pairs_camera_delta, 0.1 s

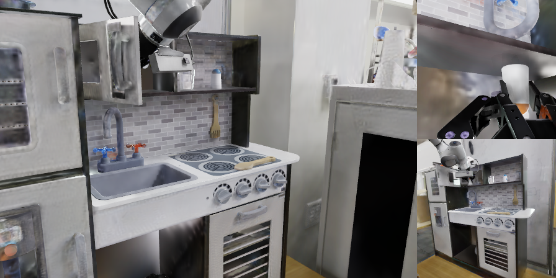R -238 -157 834, -70 49 52, -50 18 -85, 31. Camera 273, 0 -98 -21

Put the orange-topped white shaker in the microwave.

position x=-8 y=+5 z=+5 rotation rx=+0.0 ry=+0.0 rz=-0.2 grip=-31
